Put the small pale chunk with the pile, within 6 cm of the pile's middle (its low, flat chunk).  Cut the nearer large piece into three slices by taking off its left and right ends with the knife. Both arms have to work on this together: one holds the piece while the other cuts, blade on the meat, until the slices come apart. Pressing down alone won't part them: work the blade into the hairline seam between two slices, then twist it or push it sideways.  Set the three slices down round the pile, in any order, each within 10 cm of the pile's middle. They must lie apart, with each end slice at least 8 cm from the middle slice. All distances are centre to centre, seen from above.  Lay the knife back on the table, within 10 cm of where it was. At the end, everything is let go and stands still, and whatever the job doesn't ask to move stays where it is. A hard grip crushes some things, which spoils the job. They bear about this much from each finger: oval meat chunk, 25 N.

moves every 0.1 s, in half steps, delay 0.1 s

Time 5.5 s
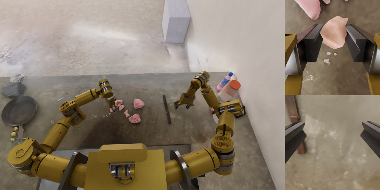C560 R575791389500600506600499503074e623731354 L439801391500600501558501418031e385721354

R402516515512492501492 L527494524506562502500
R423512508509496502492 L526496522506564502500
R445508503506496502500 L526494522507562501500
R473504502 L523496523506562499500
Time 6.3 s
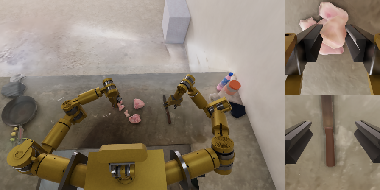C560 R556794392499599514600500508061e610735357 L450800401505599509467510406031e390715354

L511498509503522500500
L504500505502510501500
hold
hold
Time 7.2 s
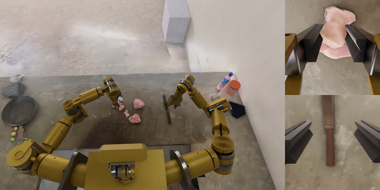C560 R556795392499599513600500508061e610735357 L452801403506599510454512412031e392715354

R496558466481494498491 L496542505501500498500
R496564469484496498491 L498528503501500498522
R497560478488498499500 L496514499498500499522
R498548486493500499500 L498504499500500500515
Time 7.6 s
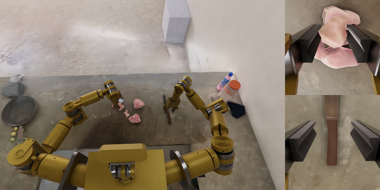C560 R555806387500600503599500512050e608739355 L452808404508599511454513412043e391719353

R501536493
R502520497498500499460 L500484497
R502510497498500499460 L497470498
R498504499500500500464 L501444493500498500500
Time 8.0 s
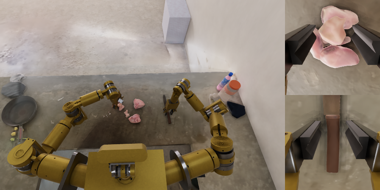C560 R555812386500600501599500511028e608741353 L452807403507599511453513413051e391719353

R500502500500500500481 L504422485500494500500
R500502500500500500481 L538434461504484498511
R500500500500500500481 L566456437506476499511
R501486498 L581476421504474498517
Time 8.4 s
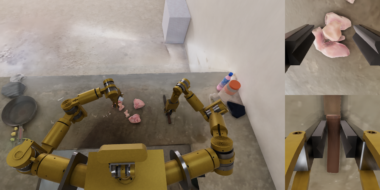C560 R555812386500600501599500512020e608741354 L456794398506599513463514408058e392714354

R500472500 L587484420504472498511
R499450502 L586490418504474501517
R499432502 L588490416504474501512
R498442506 L576490428504476498514e573472465
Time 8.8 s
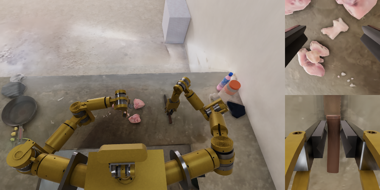C560 R556806384501600499599499512020e607739355 L472791381503599517484517403077e406712349

R498456506 L566492437504480501508e564466466
R498478503 L544492463504486501508
R498492503 L533492470503492500505
L515498484
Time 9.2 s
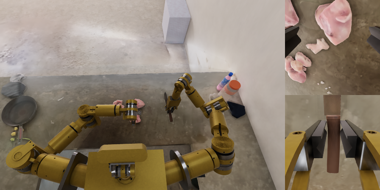C560 R555799385501600500599499512020e606735357 L484789370501598519498519402089e418708343

hold
hold
hold
L500508503501492498500
L500516503500484497500
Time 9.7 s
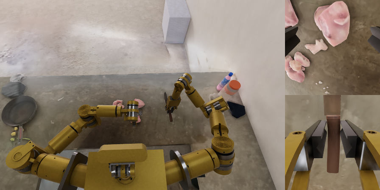C560 R555799385501600500599499512020e606735358 L485789369500598520500520402090e419707342

L496534505499472494500
L495548506502462491500
L496554505502466494500e496518499
L495556506501472496500e498512499
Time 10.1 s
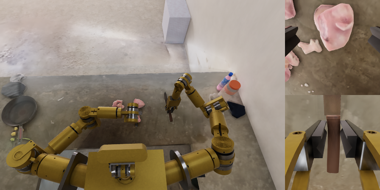C560 R555799385501600500599499512020e606735358 L486796370501598521523520405090e419711341

L496544512501486498500
L497540508
L498522503
L498506499
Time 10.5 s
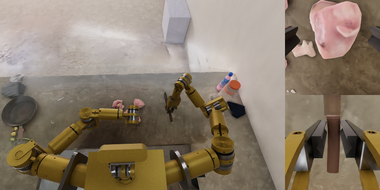C560 R555799385501600500599499512020e606735358 L485805372500598522532520408090e419713341

hold
hold
R496488499496504502490 L499512502500500500496
R492476497493510502490 L496526505
R481450495488522503490 L495530504500502500493
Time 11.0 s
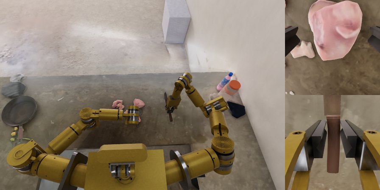C560 R555797385500600498600500510020e605734358 L485807372500598522532521408089e419714341

R473430492485530503490 L495526504498502499494
R458406493479538507490 L496516502497502500486
R451388492471548508490e454418533 L499510502499500502486e502488501
R437396499466554511490e460416529 L500504500500500500486e502484504
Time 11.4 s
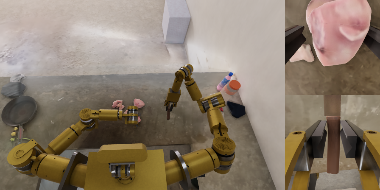C560 R549781382495599484598503482020e597726363 L484812373500598521531520407074e418717341

R434410507463558515490 L497498508502500501486
R428432508461558518490 L502498501500500500486
R429450511461556518490 L501498498500500500486
R429460511458558518490 L500500500500500500486
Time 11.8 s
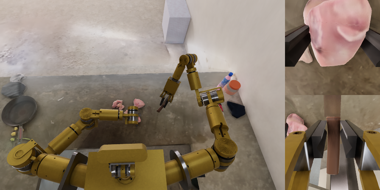C560 R535765383473589464581501441020e590713367 L484812373500598521531520407061e418715341

R430466512457558520490 L500500500500500500486
R431470515457558520490 L497482500500500500493
R432476516457558520490 L496466499500500500493
R430488522457556523490e519572482 L479462488501510498493e464468533
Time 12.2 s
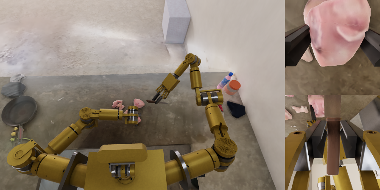C560 R519757387443570458548487413020e589715367 L484810372500598520530519407060e417714342

R431502527457554523490e516590472 L464464475501520498490e440472545
R434518533456554521490 L436478468502530501490
R430524535454554523490 L427492454500538500490
R432540536454552523490 L421500452500540500490
